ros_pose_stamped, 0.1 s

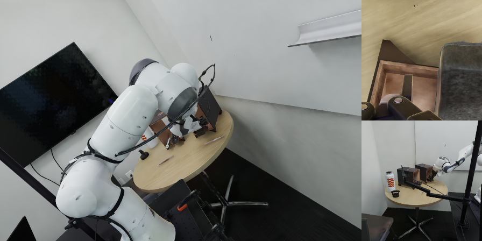R 521 -419 54, 38 -27 -88, 52 85 -4, 76. Camera -583 -255 579, 94 -8 -34, -26 -80 -54
pose: {position: {x: 0.5209, y: -0.4191, z: 0.0541}, orientation: {x: 0.257, y: 0.936, z: -0.082, w: 0.226}}
gripper: {position: 0.0763}

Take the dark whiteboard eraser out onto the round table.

pose: {position: {x: 0.5265, y: -0.4171, z: 0.0462}, orientation: {x: 0.244, y: 0.939, z: -0.069, w: 0.233}}
gripper: {position: 0.0360}
